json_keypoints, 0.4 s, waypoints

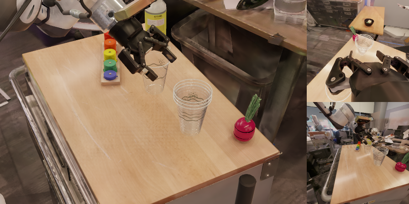R 608 -98 149, -4 -82 -57, -100 7 -2, 87. Camera -230 -506 819, 68 36 -64, 47 -89 0
{"arm": {"points": [613.3, 0.4, 217.7, 661.2, -101.6, 150.2, 554.8, -94.6, 148.4]}}

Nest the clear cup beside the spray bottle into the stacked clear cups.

{"arm": {"points": [656.3, 65.2, 225.6, 696.9, -38.8, 156.5, 591.2, -25.5, 156.5]}}
